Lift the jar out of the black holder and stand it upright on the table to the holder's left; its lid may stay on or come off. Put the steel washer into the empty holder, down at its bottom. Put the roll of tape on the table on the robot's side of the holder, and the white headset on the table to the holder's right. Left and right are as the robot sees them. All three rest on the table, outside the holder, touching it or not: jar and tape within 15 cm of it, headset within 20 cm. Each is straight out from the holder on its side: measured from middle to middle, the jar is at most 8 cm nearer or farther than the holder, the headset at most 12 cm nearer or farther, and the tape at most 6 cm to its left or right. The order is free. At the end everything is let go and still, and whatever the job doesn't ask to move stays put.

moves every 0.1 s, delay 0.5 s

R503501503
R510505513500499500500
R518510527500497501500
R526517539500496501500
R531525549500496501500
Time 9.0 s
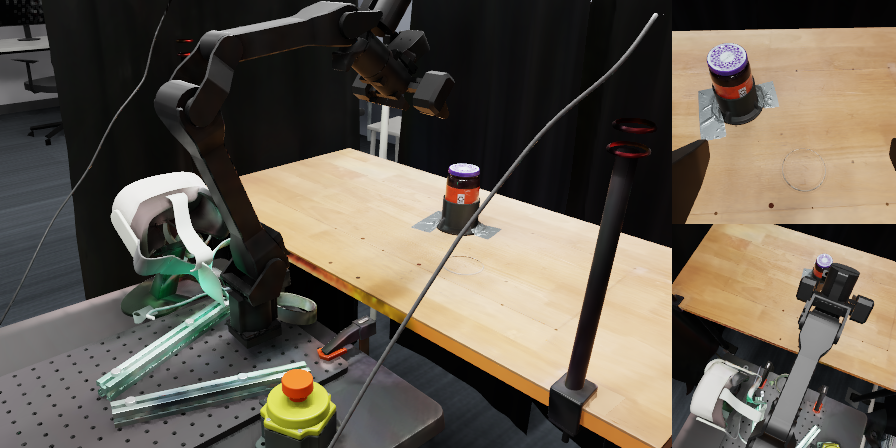C523 R540558504562561549563498422087

R533535555499495502500
R532542558499495502500
R528549558499495502500
R523552555499495502500
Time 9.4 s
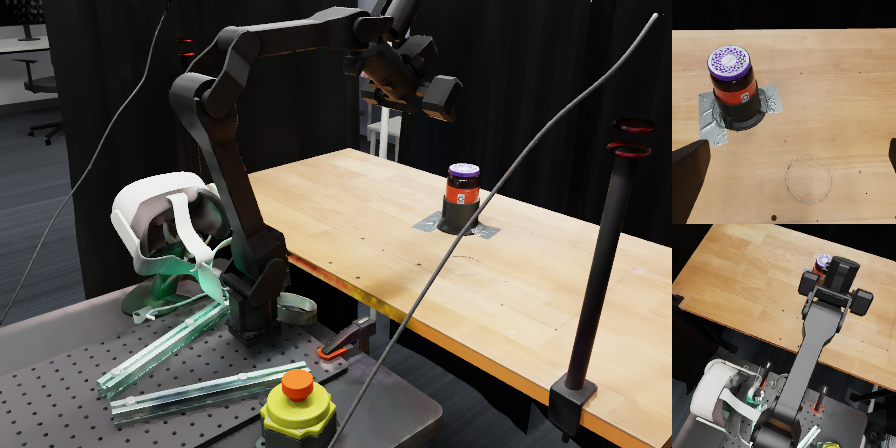C523 R548564516560563550566498425086

R517552550499495502500
R513547540500496501500
R508536530500497500500
R503522519
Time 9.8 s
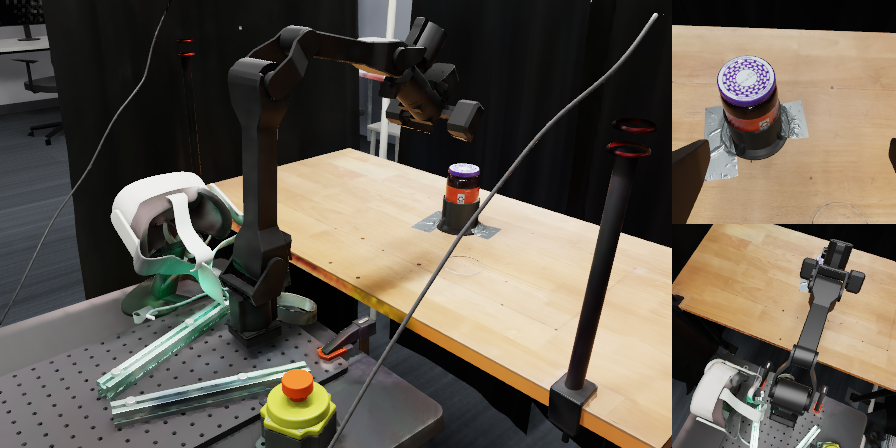C523 R559580536555565552570498429086

R502508508
R501500502
R501497501
hold
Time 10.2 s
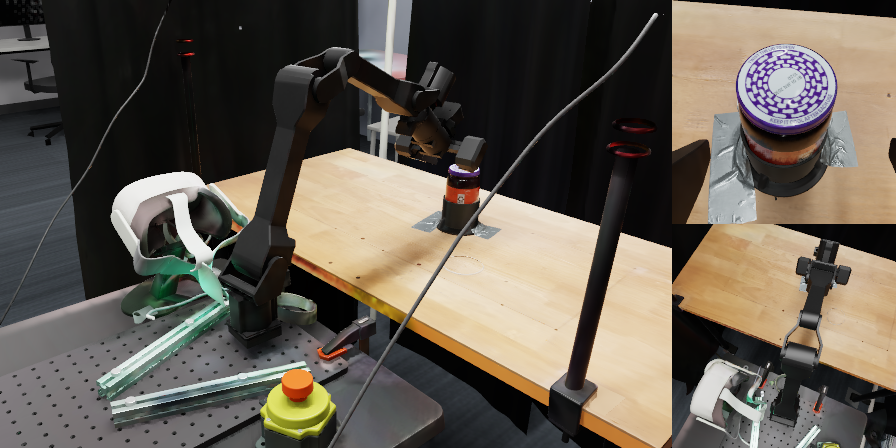C523 R564602553550568554575498433086

R501498500
hold
hold
R503504503
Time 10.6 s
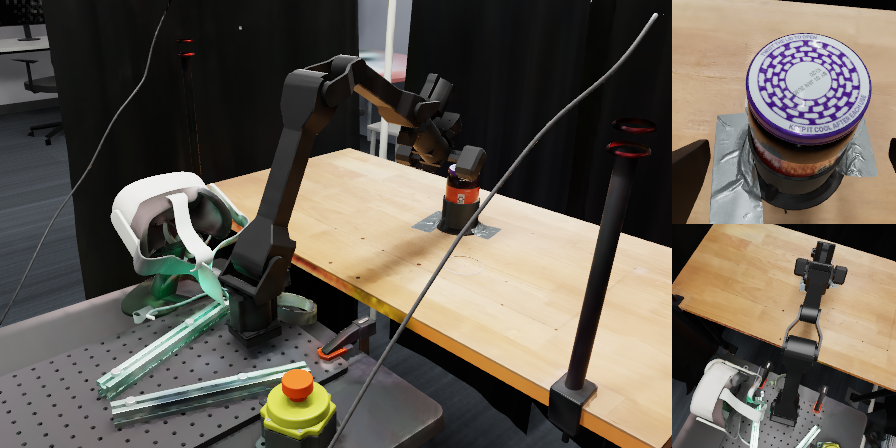C523 R564603554550567555575498434086

R506507506
R507510508
R508511508
R508510508
R508510507
R507509508
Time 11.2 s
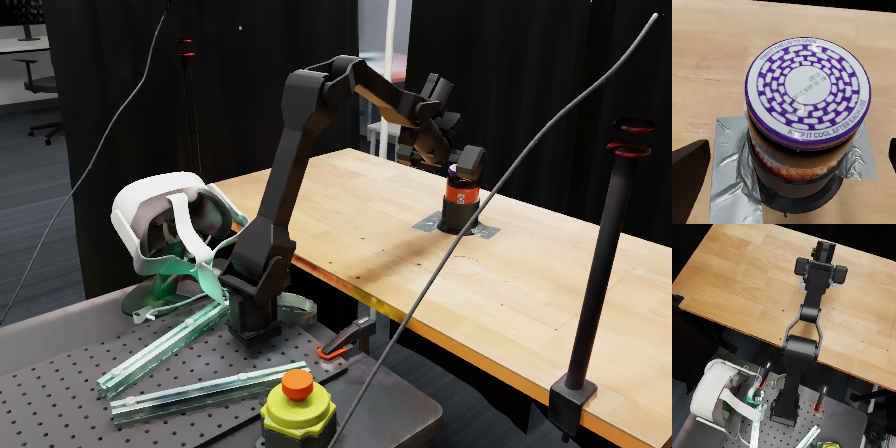C523 R565604555550567555575498434086

R507510508
R508510508
R508510507
R504506504500500501460
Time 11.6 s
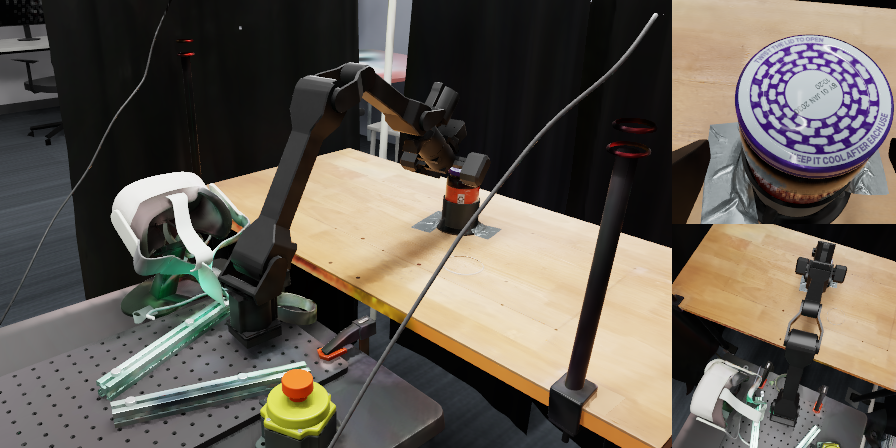C523 R569609559550567554575498433086

R501502501500500501460
R500500500500500500460
R500500500500500500460
R500501500500500500460
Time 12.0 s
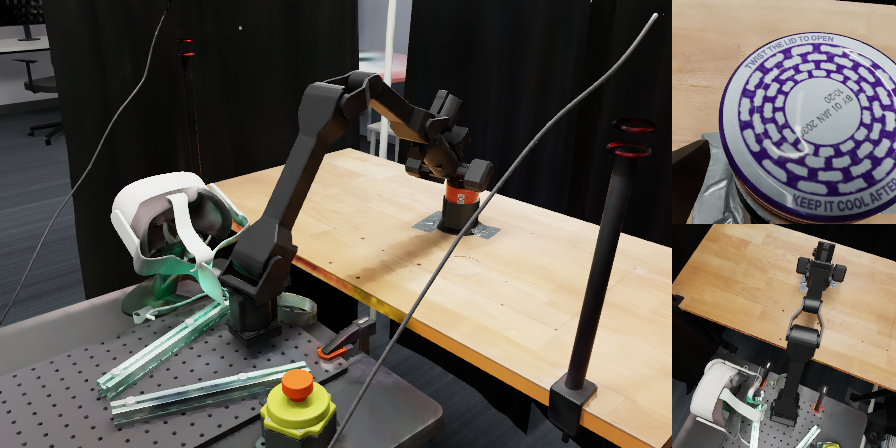C523 R571613561550567554574498433079

R500500500500499500460
R500495500
R499488500
R500484500
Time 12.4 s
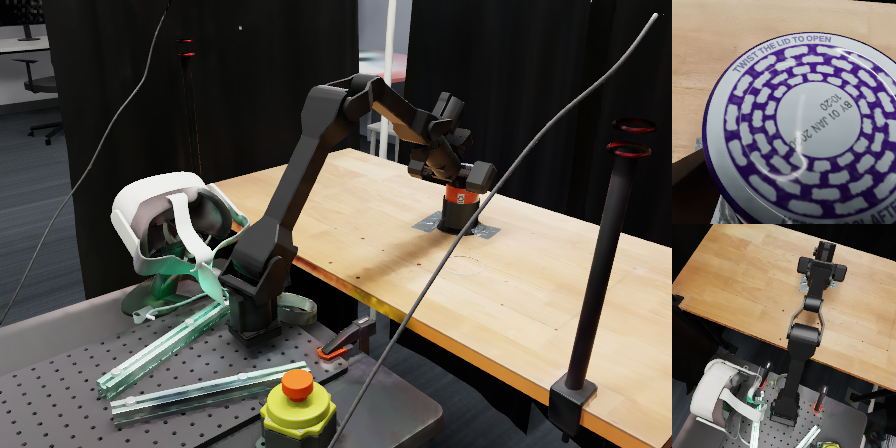C523 R572613561550568554574499433068

R500481500
R500479500
R500480500
R501479501
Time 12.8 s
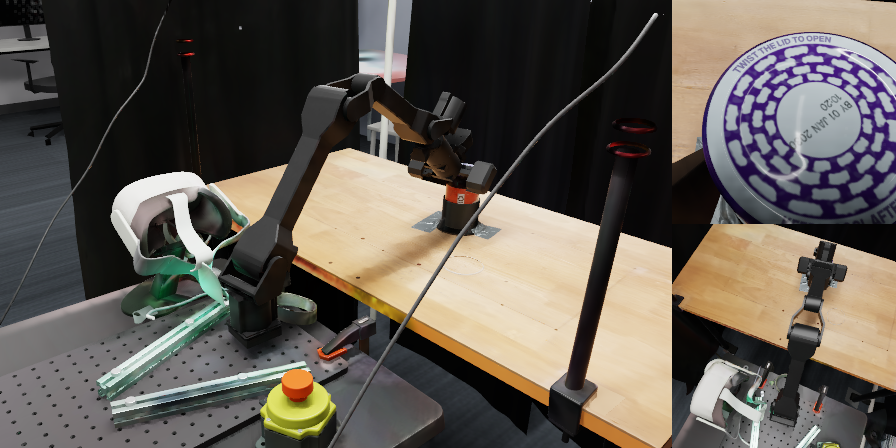C523 R571612561549569554575499433067

R502484501
R501484501
R501482500
R501479500
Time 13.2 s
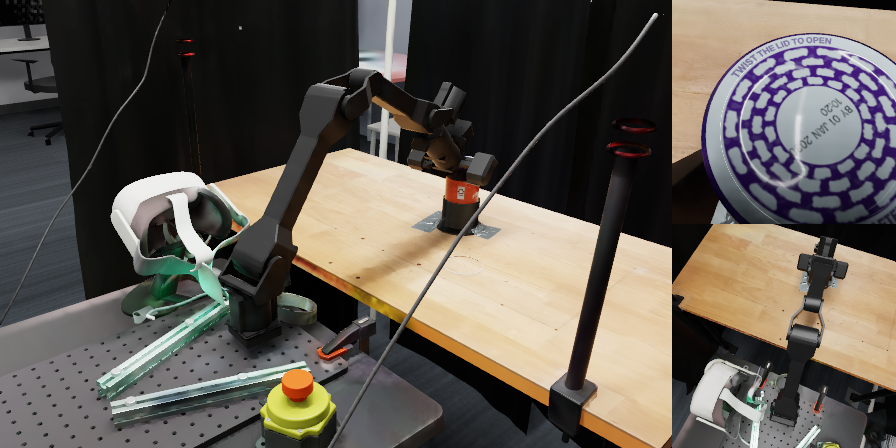C523 R571607561548569554575499434067

R502478500
R501478501
R501478500
R501478501
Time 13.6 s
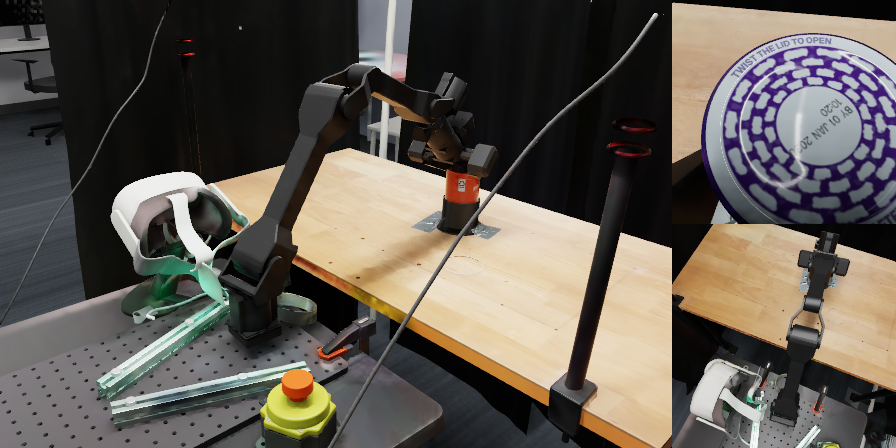C523 R571602561548569553575499434067

R501484500
R500490500
R501495500
R501495501
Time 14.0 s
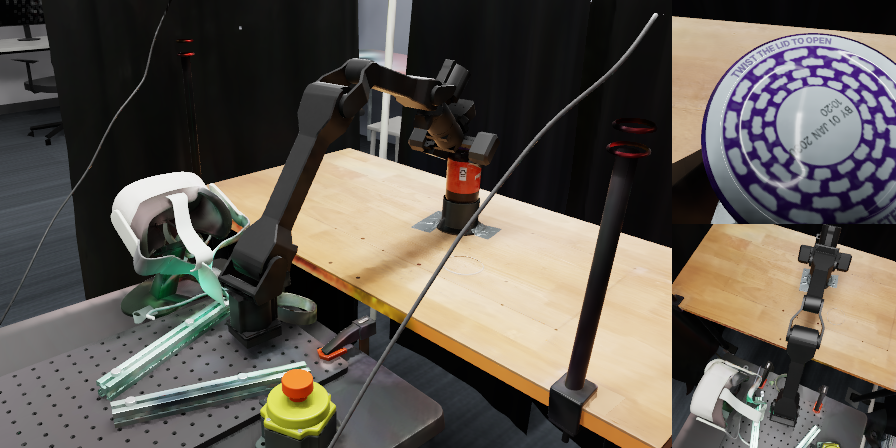C523 R572596561548569553575499434067

R501494500
R501495500
R501496501
R500496500
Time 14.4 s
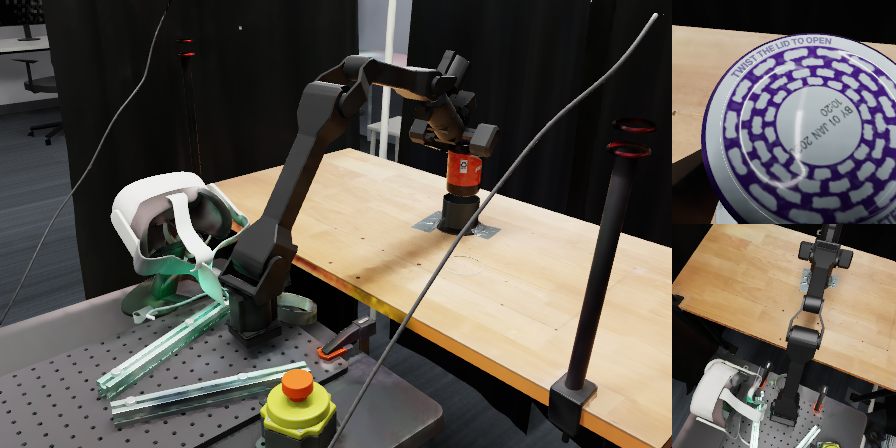C523 R572594561548569554575499434067

R500498500
hold
hold
hold
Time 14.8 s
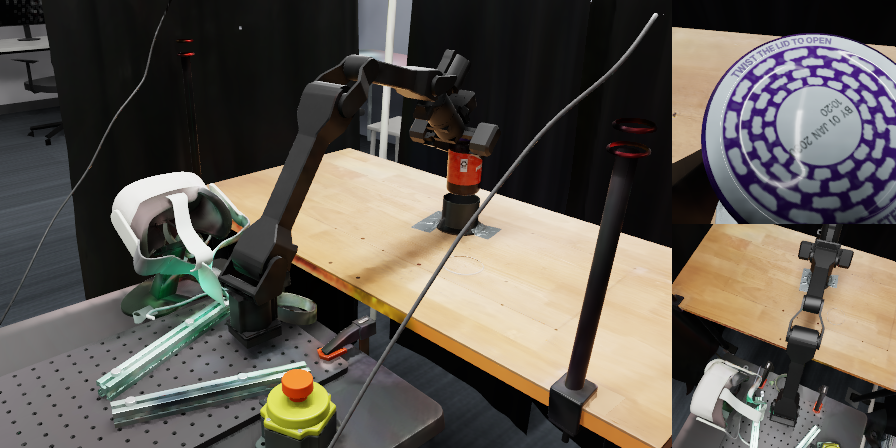C523 R572593562549569554575499434067

R495501509500499500490
R483500530500494500490
R466502554500489500490
R453503565500486500490
R452504559500487500490
R466504539500491500490
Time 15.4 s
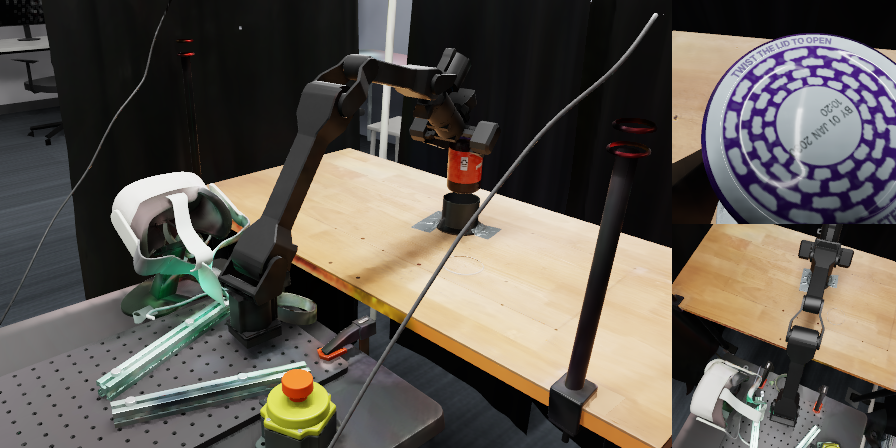C523 R572593562549568554575499434067

R486503515500497500490
R499501502
R502501499
hold
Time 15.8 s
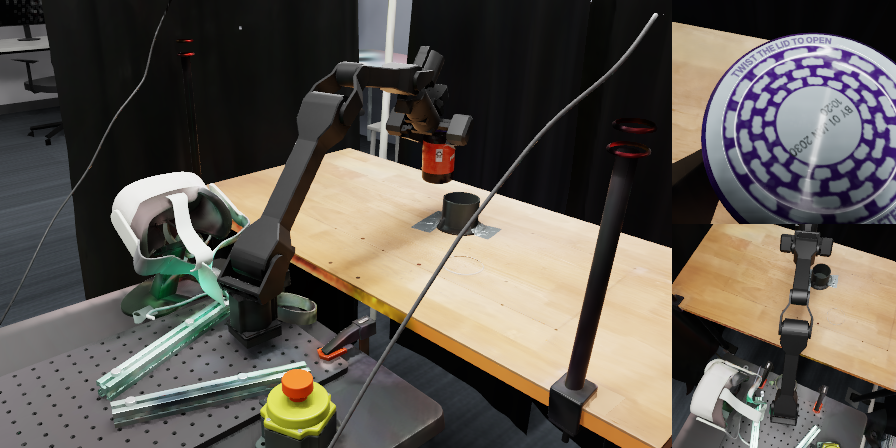C523 R555594586539568562585499448067

hold
hold
hold
R500507499
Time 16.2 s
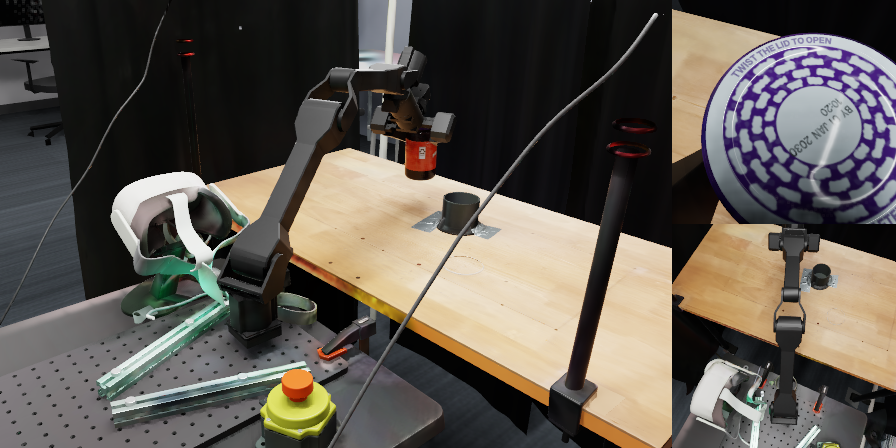C523 R552595589537568563587499450067

R500513500
R499515500
R500514500
R500514500
R500514500
R500515500
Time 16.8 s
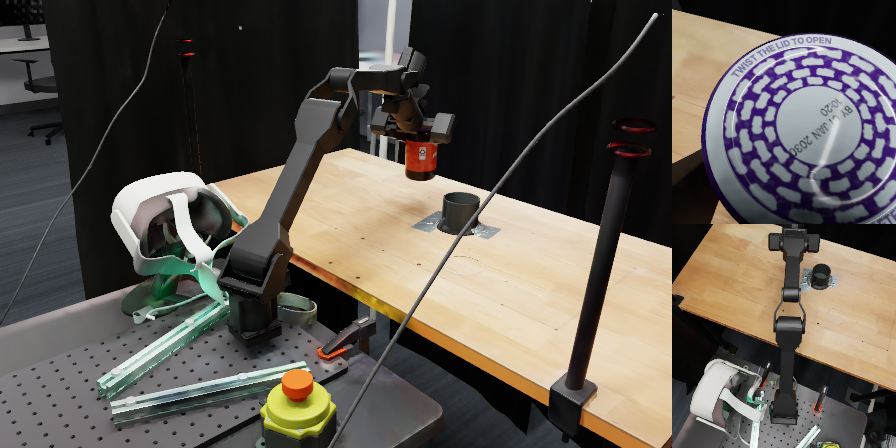C523 R552598589537568563587499450067

R499513500
R500514500
R500514500
R500515500
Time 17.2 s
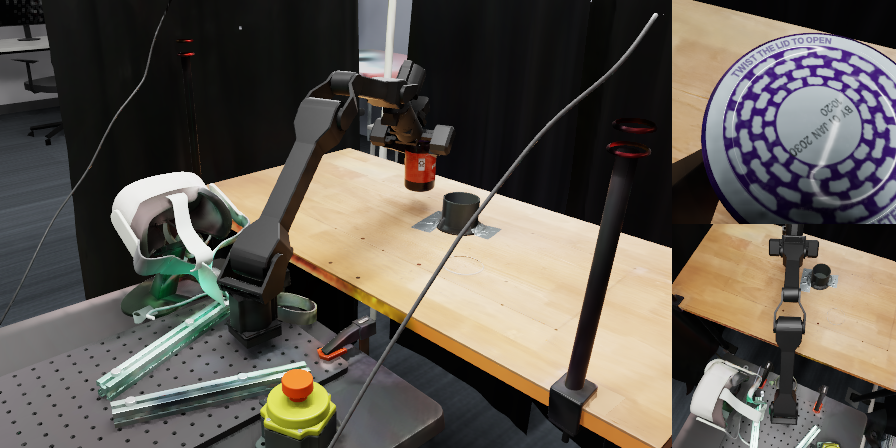C523 R551604589537568563587499450067

R500514500
R500516500
R500514500
R500508500500500500520
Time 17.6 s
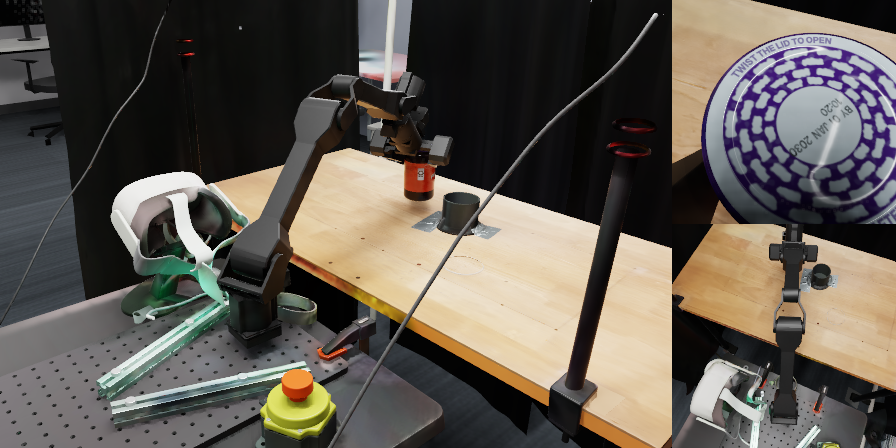C523 R551609589537568563587499450067

R500504500500500500520
R500503499499500501519
R499504499
R499504499
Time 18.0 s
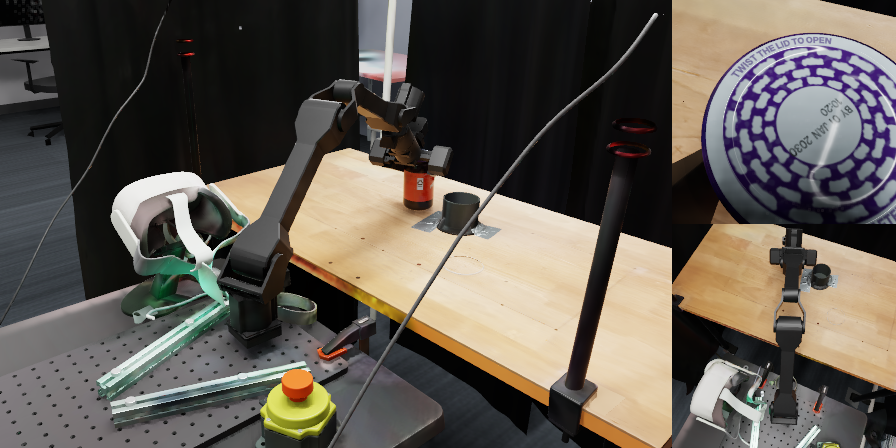C523 R551614589537568563587499450067

R498506500
R499504499
hold
R498497496
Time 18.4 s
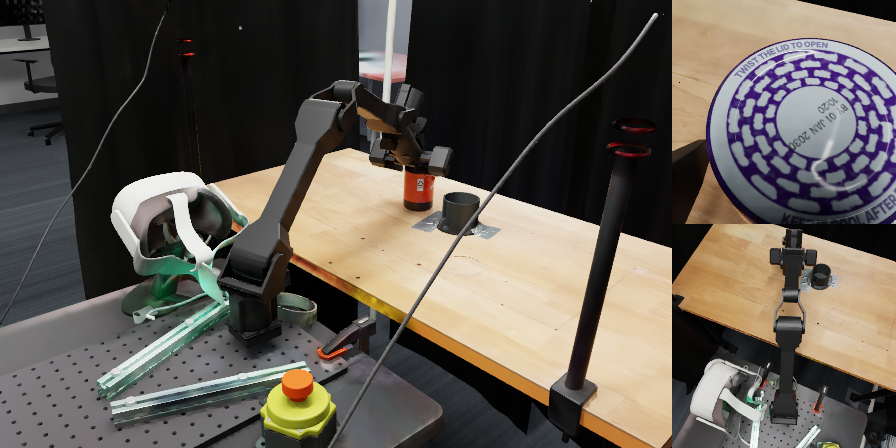C523 R552613589538567564587499450086

R496492493
R495489490
R495489491
R495490491
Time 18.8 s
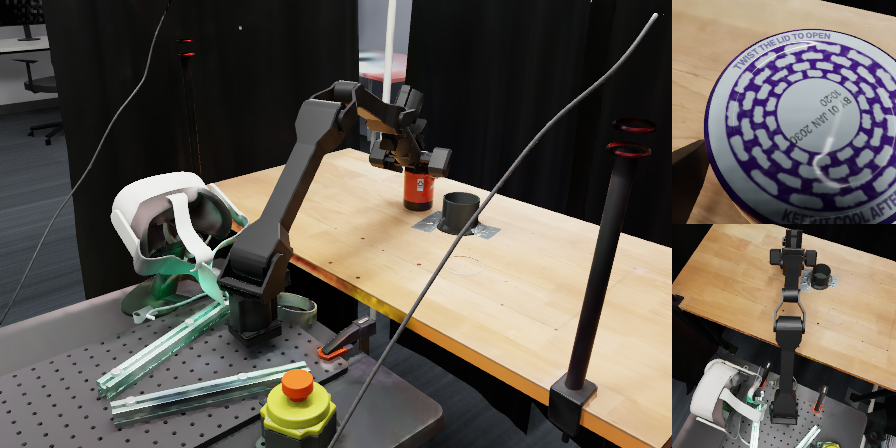C523 R551614589537568563587499450086

R497493495
R497493494
R495492492
R495489491
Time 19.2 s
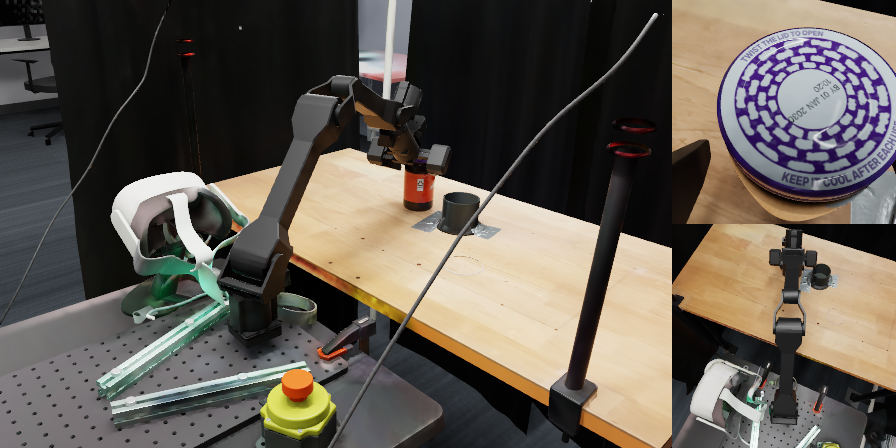C523 R550611586537568563587499450086

R495488491
R495489491
R496493495
R499497498
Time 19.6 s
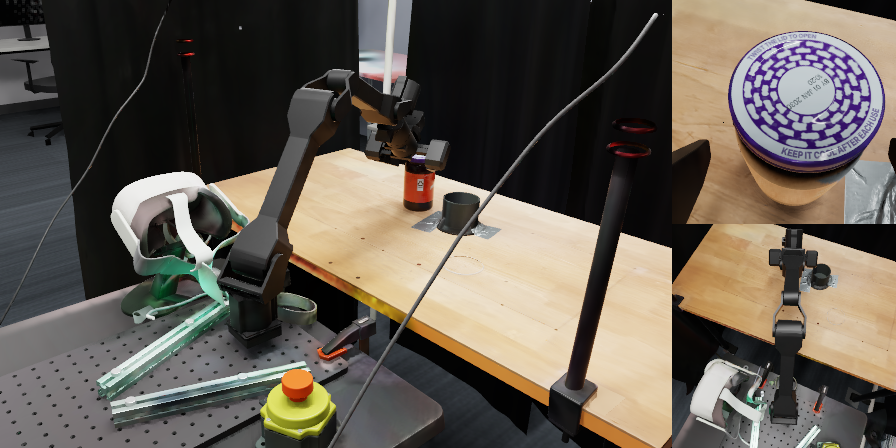C523 R548607583537568563587499450086

hold
hold
hold
hold
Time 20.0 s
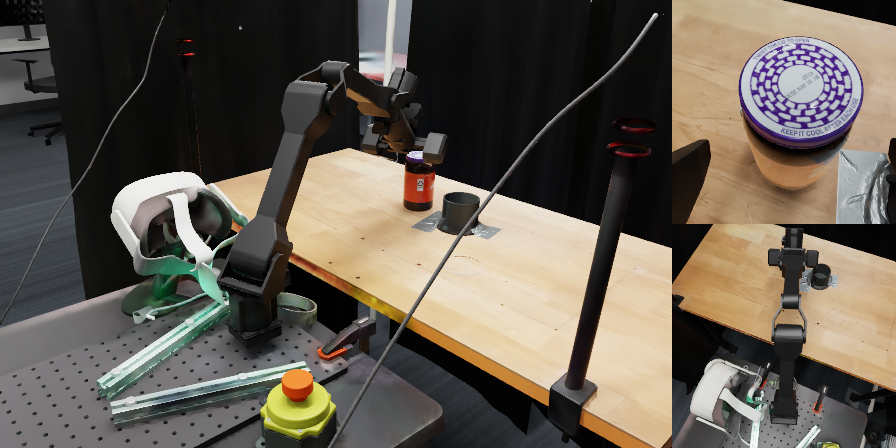C523 R546603580537568563587499450086

R497499499
R489497497498498501500
R479492491496497502500
R468488486493496503500
R459485480492495504500
R451483473490493505500
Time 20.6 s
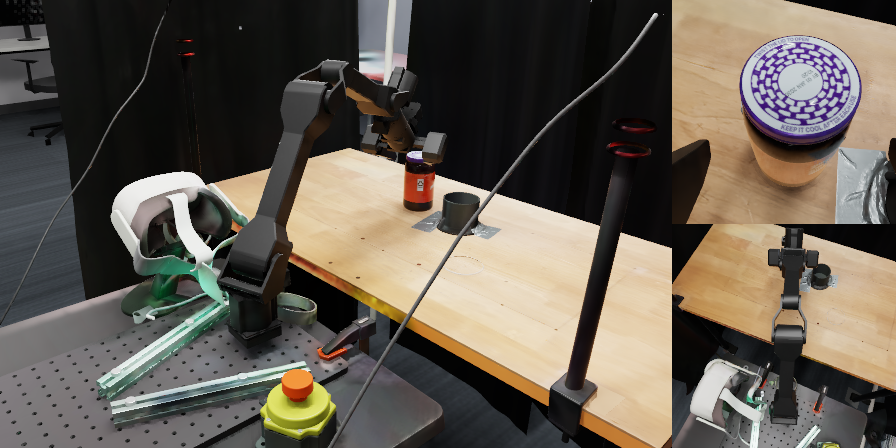C523 R546603580537568563587499450086

R447481466488493506500
R443481459487492506500
R441482451486492506500
R442483444486491505500
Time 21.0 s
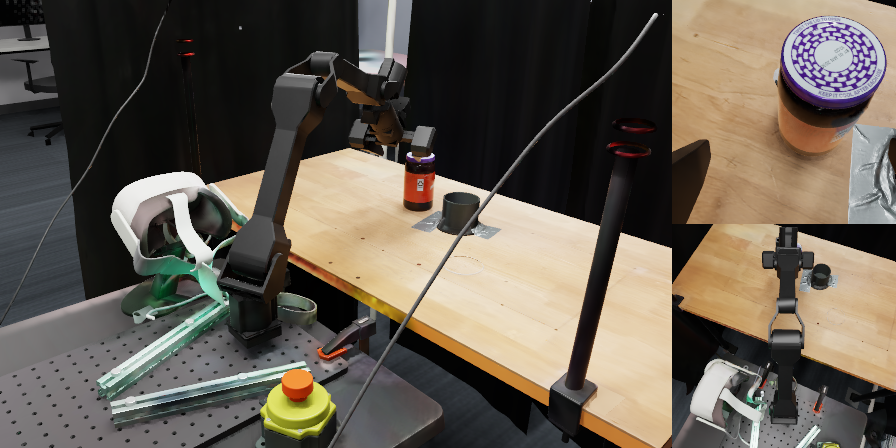C523 R532597573530576559590499456086

R445483439486492505500
R450485435486492504500
R455486434486492504500
R460489436486492503500
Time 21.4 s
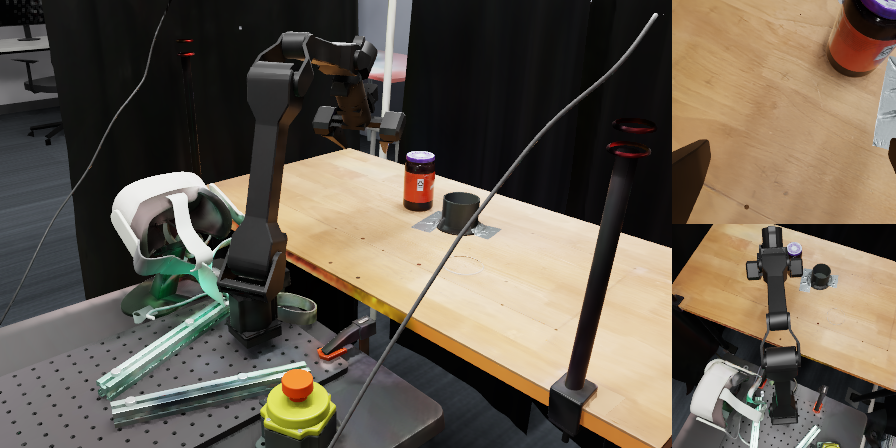C523 R509589556517587546594499466086

R467491440488493503500
R474493446490494502500
R481494454491495501500
R486496466493496501500
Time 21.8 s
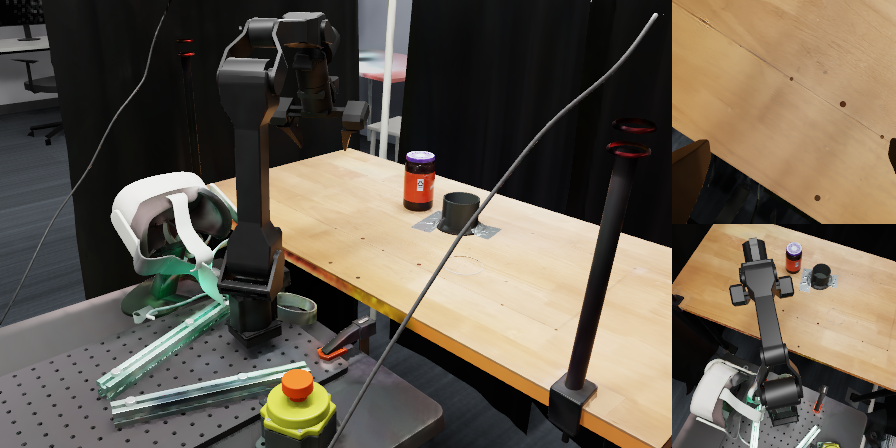C523 R491583533509594532597499476086

R493498480496498500500
R497500492
hold
hold
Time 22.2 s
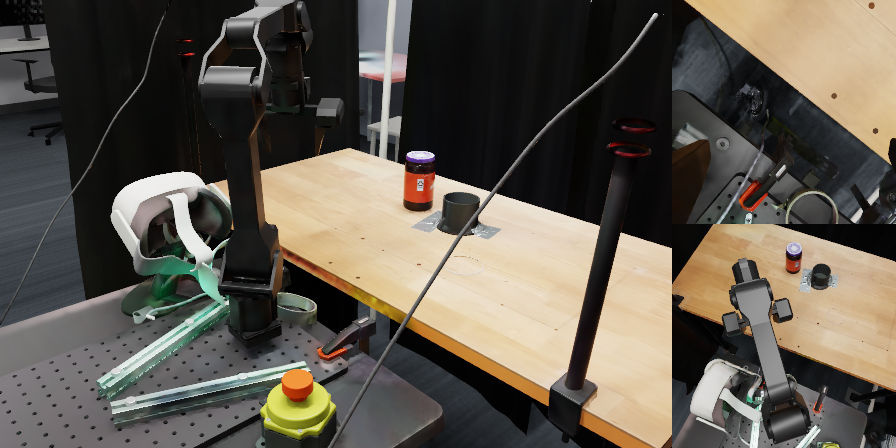C523 R480579512503598518599500485086

hold
hold
R497499500501499500500
R488498497502496501500
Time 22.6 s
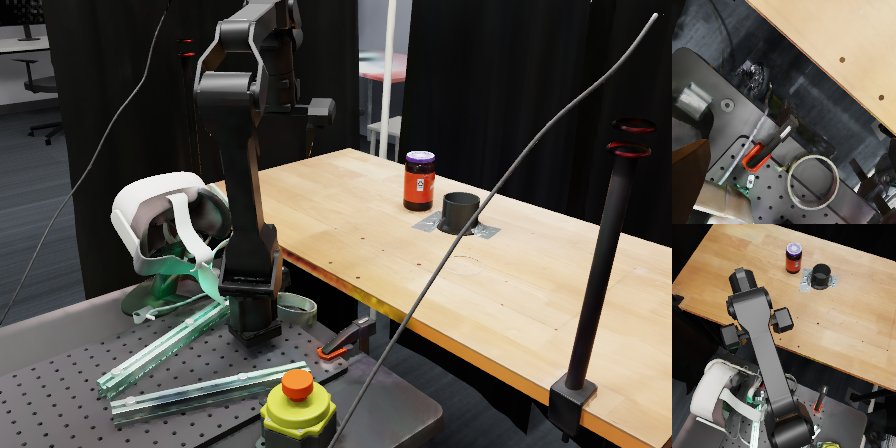C523 R478578506503599515599499487086

R477497493503492501500
R467495488504487501500
R460495482505484501500
R457495476507481502500
R457496471507480503500
R460496466507479504500
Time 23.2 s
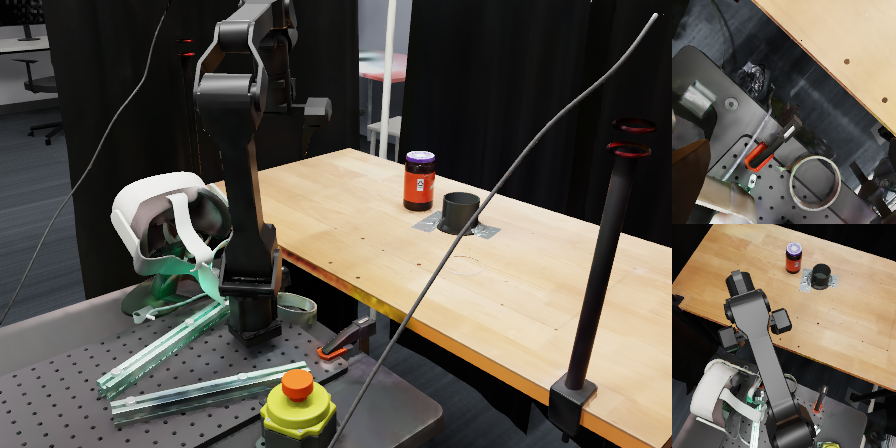C523 R472577505501598518600500495086

R466497463506478505500
R471499462505479505500
R478501464505480505500
R484502467504482505500
